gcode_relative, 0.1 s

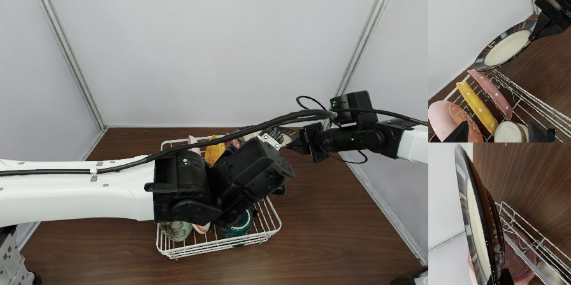R 361 -228 203, 59 50 -63, -61 -23 -76, 4. L 220 -68 268, 85 -32 -42, -50 -76 -42, 55. Camera -87 5 582, 77 0 -63, 0 -100 0

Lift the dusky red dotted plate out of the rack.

T1 G91 G1 X4.2 Y-3.8 Z-5.8 A-0.1 B0.5 C-1.0 S0.0
T2 G91 G1 X2.6 Y-0.5 Z-2.2 A-1.0 B0.1 C0.9 S54.8
